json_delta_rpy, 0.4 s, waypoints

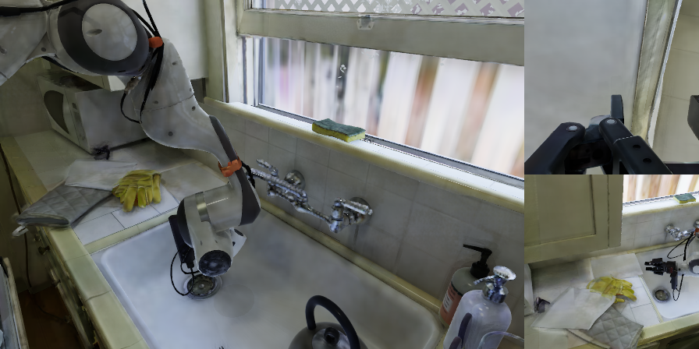R 581 186 1, 47 85 -24, 0 27 96, 50. Camera 169 -542 554, 58 67 -47, 76 -65 1

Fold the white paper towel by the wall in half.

{"arm": {"position": {"x": 8.5, "y": 41.4, "z": 6.0}, "rotation": {"roll": 1.4, "pitch": 0.0, "yaw": -0.9}}}
